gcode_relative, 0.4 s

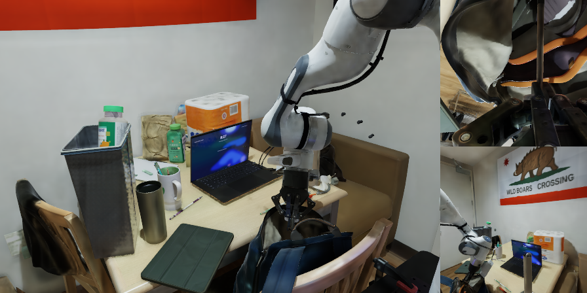R 414 -4 82, -28 36 -89, -83 -56 3, 7. Camera -93 531 621, 80 -48 -36, -53 -85 -4

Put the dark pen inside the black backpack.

G91 G1 X-7.4 Y-6.5 Z-35.0 A0.2 B-0.2 C-0.2 S0.0
